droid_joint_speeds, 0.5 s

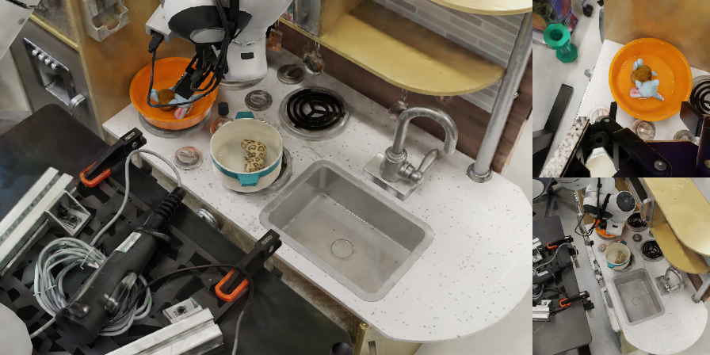R joints -4 52 22 -110 37 157 44, 546 248 150, -7 51 -86, 93 33 12, 75. Camera -21 -481 1035, 44 43 -79, 70 -71 0

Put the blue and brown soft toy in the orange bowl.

[0.01, -0.01, -0.01, 0.00, 0.02, -0.01, -0.01, 0.14]
